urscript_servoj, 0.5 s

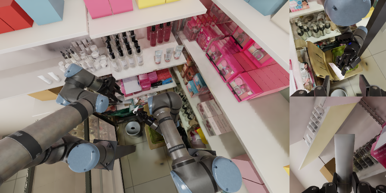R joints 112 13 94 -303 -51 52, 331 149 -248, 47 85 22, 73 -23 -65, 26. L joints 77 -99 140 -136 -123 76, 342 215 12, -4 -55 -84, -100 2 4, 51. Camera 76 2 650, 41 9 -91, 9 -99 -6
servoj([1.9492, 0.2215, 1.6441, -5.2913, -0.8980, 0.8997]) # right
rq_move(178) # right
servoj([1.3445, -1.7249, 2.4355, -2.3747, -2.1424, 1.3182]) # left
rq_move(107) # left

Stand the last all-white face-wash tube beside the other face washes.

servoj([1.9433, -0.0953, 1.5178, -5.5406, -0.6893, 0.9519]) # right
rq_move(254) # right
servoj([1.3236, -1.7003, 2.4506, -2.4164, -2.1445, 1.3026]) # left
